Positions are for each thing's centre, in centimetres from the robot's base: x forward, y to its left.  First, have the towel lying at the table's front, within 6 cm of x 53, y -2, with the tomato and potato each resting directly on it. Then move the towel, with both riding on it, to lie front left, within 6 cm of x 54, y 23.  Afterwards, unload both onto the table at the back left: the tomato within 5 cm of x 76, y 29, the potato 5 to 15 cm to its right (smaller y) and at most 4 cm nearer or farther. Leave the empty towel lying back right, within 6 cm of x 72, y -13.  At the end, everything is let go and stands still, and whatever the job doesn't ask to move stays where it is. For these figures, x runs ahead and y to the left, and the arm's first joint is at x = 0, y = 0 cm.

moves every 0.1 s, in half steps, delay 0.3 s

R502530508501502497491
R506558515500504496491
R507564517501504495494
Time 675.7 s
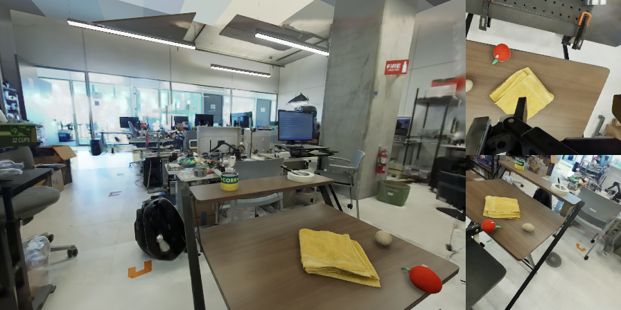C510 R606501325479598495426481436089e660406219

R509578520501506495500
R512586525502508492500
R516594528502508492500
R515570521501506495500
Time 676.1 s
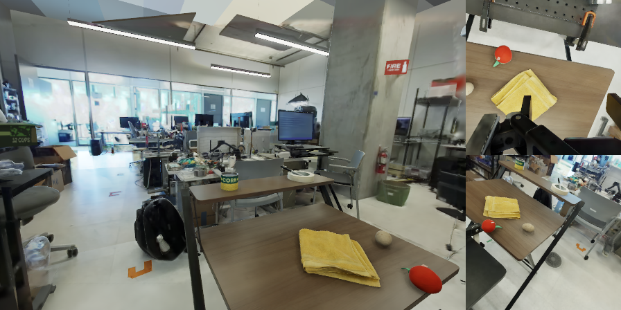C510 R606507326480598495425481437080e658405222

R516572523500506493500
R515576526503508494500
R517588529503508494500
R519598528502510492500
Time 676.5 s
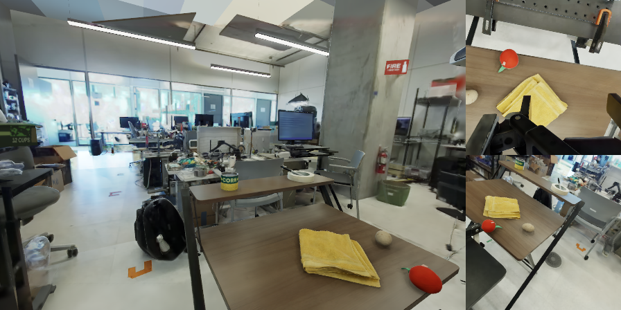C510 R607519328483598495423484439081e654403230

R519602528502510492500
R517602529502510492500
R513574522501508495500
R511574523501508495500
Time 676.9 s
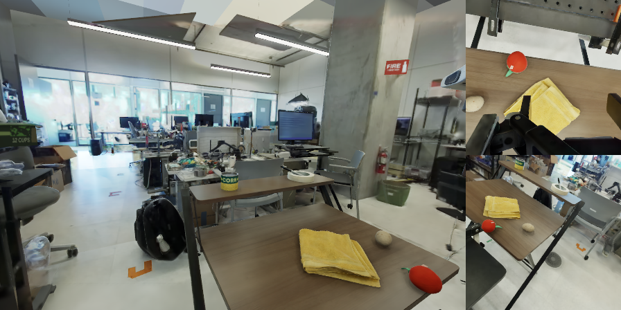C510 R608531332486599497420487441081e650402239

R508576525501510495500
R508584530501512495500
R507594533501512495500
R507600535501512495500
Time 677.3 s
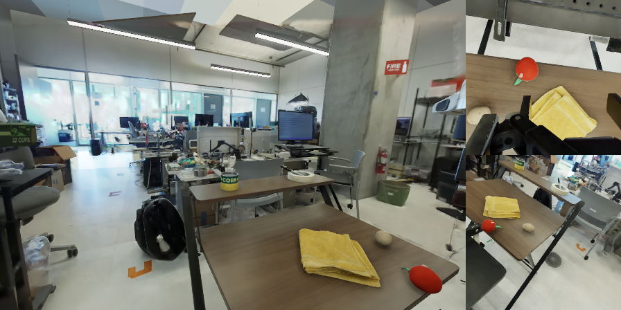C510 R610542334490599497419490442081e644402249

R505604536500510493500
R503604537500508493500
R501606538500506493500
R499606538501506495500
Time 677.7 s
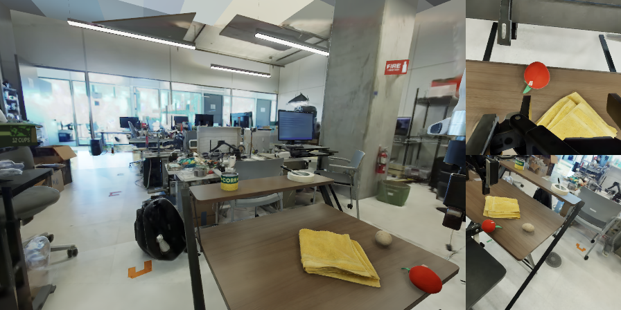C510 R613556337493600498415493447081e637405262

R498606533501506495500
R501602530502504496500
R502594527502504496500
R502578524
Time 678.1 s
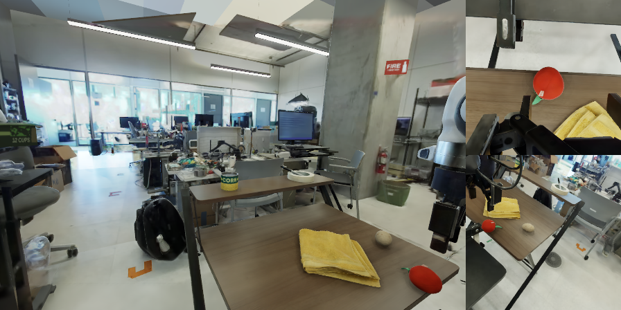C510 R614570340497600498413497451081e629412276

R500564521
R499550519
R497540515
R499532514
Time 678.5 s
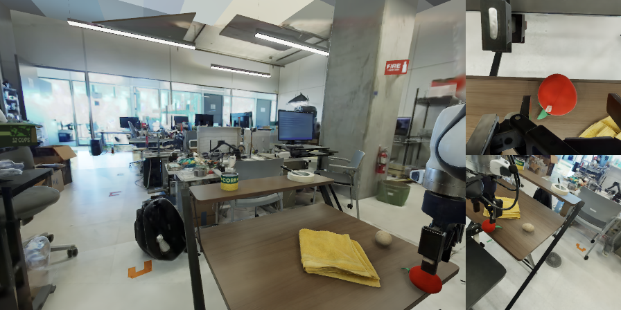C510 R614583342500600499412500452081e623421287

R498526513
R499524510
R499522510
R498522508
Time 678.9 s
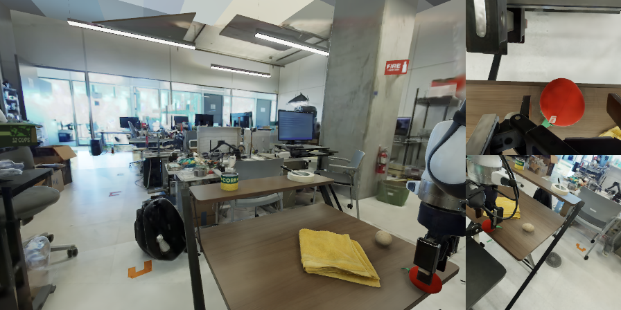C510 R614590343501600499412500453081e622426293

R499518510
R499512510
R499508510
R498502508
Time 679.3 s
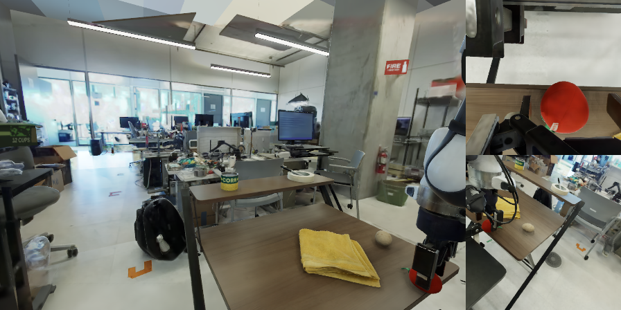C510 R614593343500600499412500453081e622428295

R498500508
R498500508
R500500507
R499500505
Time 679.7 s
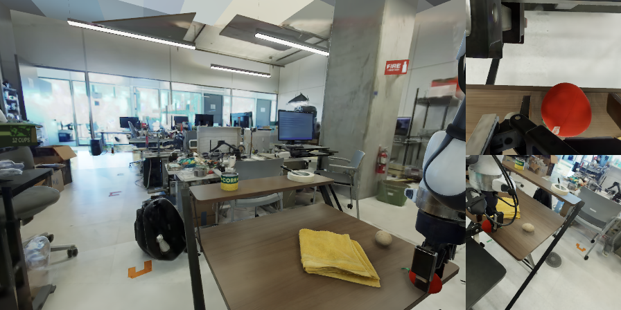C510 R614594343501600499412500453081e622429296

hold
hold
hold
hold
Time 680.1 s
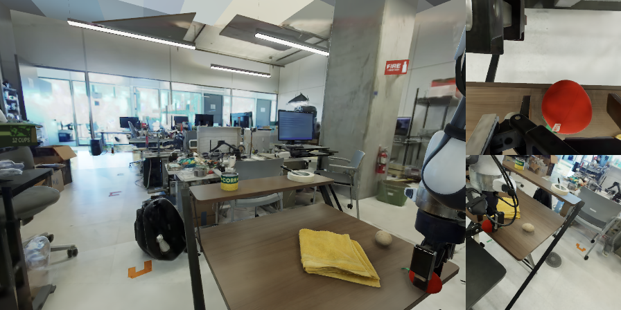C510 R614594344500600499412499453081e622429296

hold
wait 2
R502500499500500500460
R502500499500500500460
R502500499500500500460
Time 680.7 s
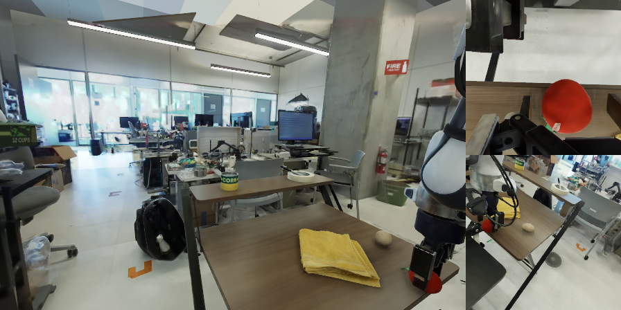C510 R614594344499600500412499452081e622429296

R502498499500500500460
R500498500500500500460
R500498500500500500460
R500498500500500500460
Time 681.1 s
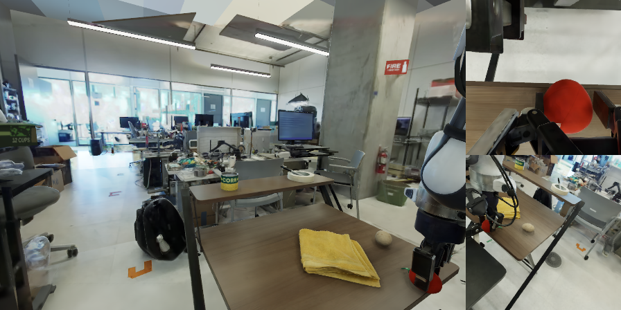C510 R614594344499600500412499452051e622429297

R500498500500500500460
R495466503500500500460
R491432508
R469416523499484498490
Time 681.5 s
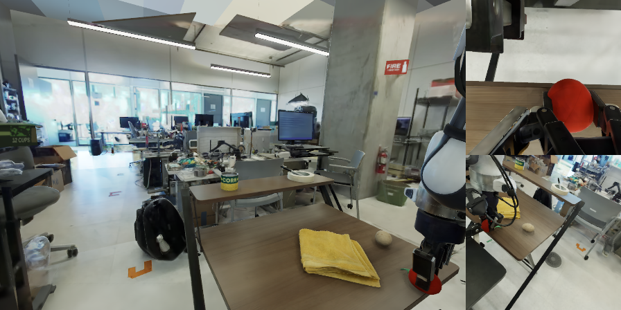C510 R614594344499600500412499452041e622429297

R449410532499470498490
R431426540496458498490
R425448546496452498490
R449470536495462496490
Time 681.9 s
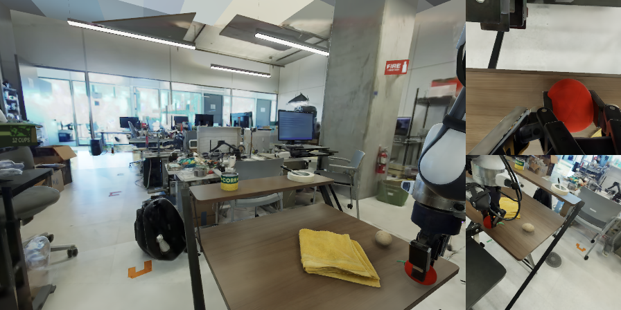C510 R612589347499600501414499450041e622427294

R454486540497462495490
R452496544497458495490
R459502537497464495490
R446506543496462493490
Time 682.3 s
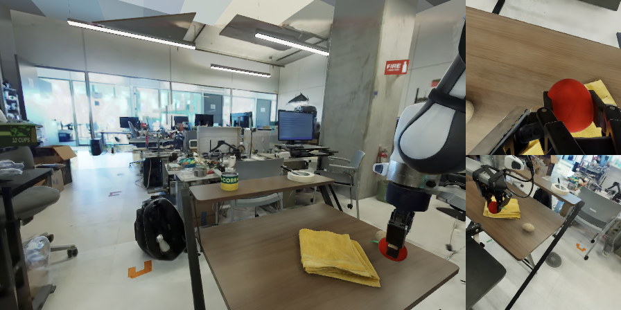C510 R601581353497600501424499435041e620423289

R439508547496458493490
R449508539496464493490
R443508545497462495490
R441508550497458495490
